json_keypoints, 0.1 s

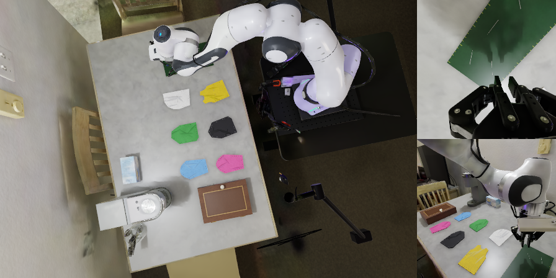R 619 -312 69, -2 -1 -100, -60 80 0, 22. Camera 574 223 1414, -2 -10 -99, -97 23 0
{"arm": {"points": [621.6, -310.6, 188.9, 631.4, -329.1, 68.9, 605.9, -295.6, 69.1]}}

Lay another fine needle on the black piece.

{"arm": {"points": [626.5, -332.1, 153.0, 640.1, -346.8, 32.8, 612.0, -316.0, 33.1]}}
